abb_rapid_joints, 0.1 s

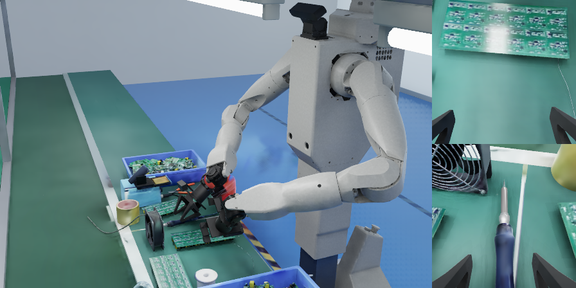R joints -31 -40 71 97 -72 -11 -49, 592 -92 42, 78 8 -61, 11 -99 1, 57. L joints 43 55 -66 -89 21 13 56, 552 191 96, 1 -62 -79, -100 -1 0, 90. Torso joints -206. Base. Camera 1112 1551 961, -36 -87 -34, -93 38 0
T_ROB_R: MoveAbsJ [-31.3,-39.8,70.7,97.1,-71.9,-10.8,-48.6], vmax, fine, tool0;
T_ROB_R: g_MoveTo 57.1;
T_ROB_L: MoveAbsJ [42.6,55.0,-66.1,-88.8,21.0,13.4,55.9], vmax, fine, tool0;
T_ROB_L: g_MoveTo 89.6;
Set_torso [-206.4];
Set_base [0.0,0.0,0.0];

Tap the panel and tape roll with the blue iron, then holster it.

T_ROB_R: MoveAbsJ [-30.0,-39.1,69.4,96.4,-71.0,-10.9,-48.0], vmax, fine, tool0;
T_ROB_R: g_MoveTo 58.4;
T_ROB_L: g_MoveTo 90.0;
